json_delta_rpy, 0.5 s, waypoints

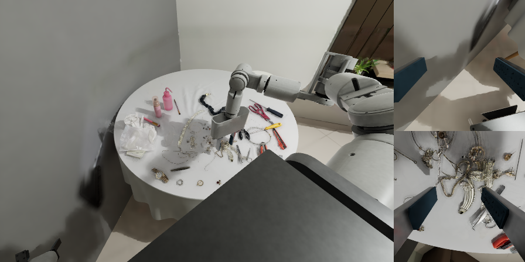R 382 -468 54, -1 5 -100, -16 -99 -5, 62. L 502 304 -61, 70 -15 -69, -20 -98 1, 94. Base. Head -38 47. Camera 47 -38 719, 53 -43 -73, -63 -78 0

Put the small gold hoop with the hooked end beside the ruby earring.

{"right": {"position": {"x": 110.9, "y": -140.4, "z": -10.6}, "rotation": {"roll": -2.7, "pitch": -0.2, "yaw": -18.2}}, "left": {"position": {"x": 0.0, "y": 0.2, "z": -0.2}}, "head": {"pan": 0.0, "tilt": -0.1}}
